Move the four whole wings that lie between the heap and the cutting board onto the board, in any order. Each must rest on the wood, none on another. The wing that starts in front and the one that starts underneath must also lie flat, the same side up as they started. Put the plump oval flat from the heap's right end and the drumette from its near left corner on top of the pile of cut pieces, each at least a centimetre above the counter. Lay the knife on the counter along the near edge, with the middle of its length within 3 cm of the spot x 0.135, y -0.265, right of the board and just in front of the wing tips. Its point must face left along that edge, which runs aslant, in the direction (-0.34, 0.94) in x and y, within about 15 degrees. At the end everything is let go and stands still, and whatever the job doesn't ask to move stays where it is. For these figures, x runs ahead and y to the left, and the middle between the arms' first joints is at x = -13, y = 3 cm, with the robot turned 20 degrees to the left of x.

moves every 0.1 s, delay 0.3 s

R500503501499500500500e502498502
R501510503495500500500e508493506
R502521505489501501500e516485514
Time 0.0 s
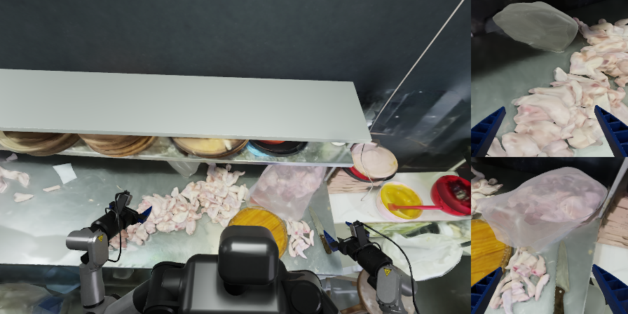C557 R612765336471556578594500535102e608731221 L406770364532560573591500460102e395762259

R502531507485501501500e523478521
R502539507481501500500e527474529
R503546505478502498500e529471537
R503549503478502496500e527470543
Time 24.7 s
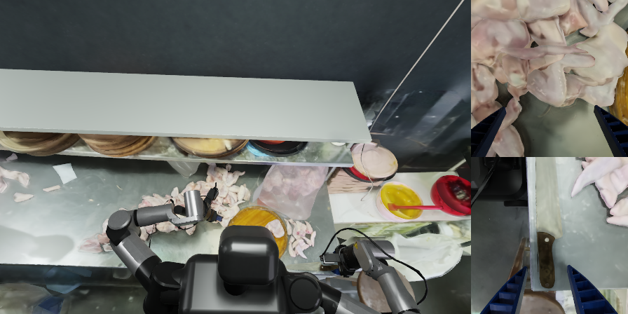C557 R617806306482598501502499600045e624713244 L479806364516595527591497459101e407740327

L502507507500495500466
L502509507500495500478
L501509506500496501495e505495506
L501509505500495501500e505493506
L501506506500496501500
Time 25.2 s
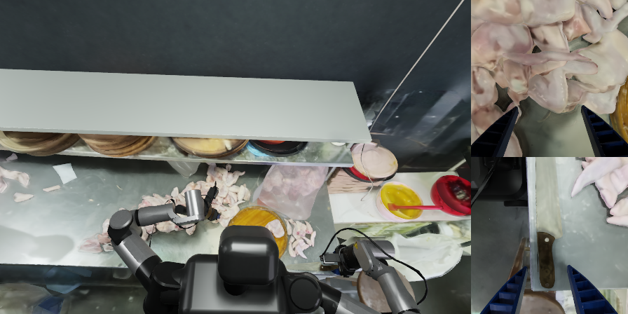C557 R617806306482598501502499600045e624713244 L480807366515595528593496462070e408741328

L502506506500497500500
L502505505500497500500
L501503503
L500504501
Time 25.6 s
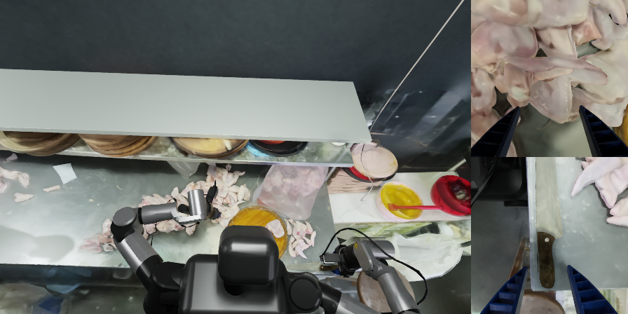C557 R617806306482598501502499600045e624713244 L480811368513595528595497468068e410740330

L500505501
L501506501
L501506501
L501506501e501498501
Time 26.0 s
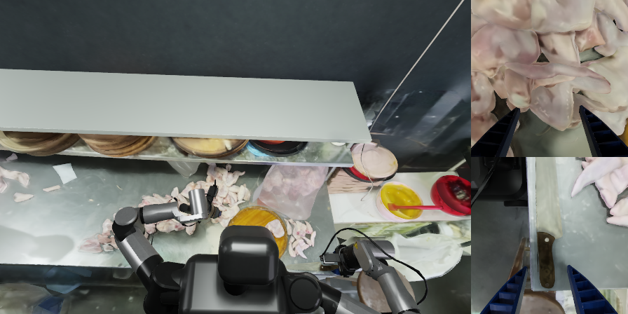C557 R617806306482598501502499600045e624713244 L480812370512595529595497471068e411741330

L501506500e501498501
L500505501
L500505502
L501505502
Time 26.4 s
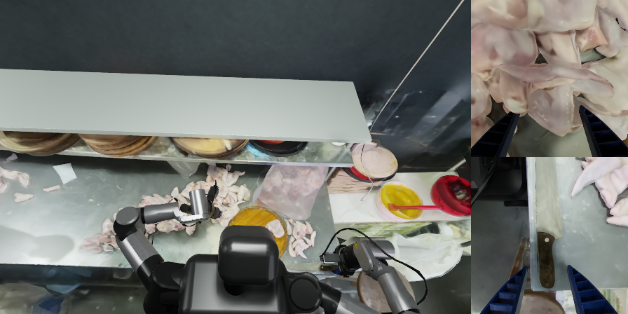C557 R617806306482598501502499600045e624713244 L481814370512595528595497470068e411742331

L501506501
L501506501
L500506500
L500504499
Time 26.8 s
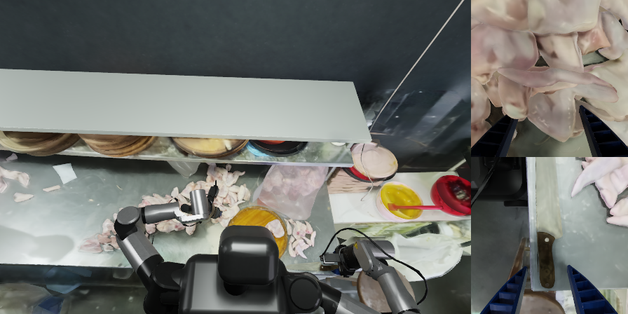C557 R617806306482598501502499600045e624713244 L481816371512595529596497471068e412742331

L500503499
L500502499
L500502499
L500502499
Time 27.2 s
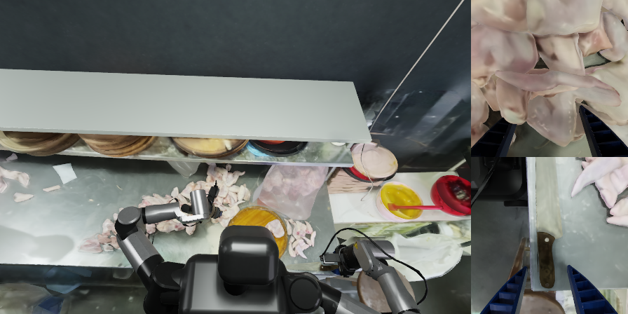C557 R617806306482598501502499600045e624713244 L481817371512595529595497470068e412742331

L500502499
L500502499
L500502499
L500502499500500500460
L500501499500500500460
L500502497499500500460
L500502497499500500460
L500501498499500500460
L500498496499506500490
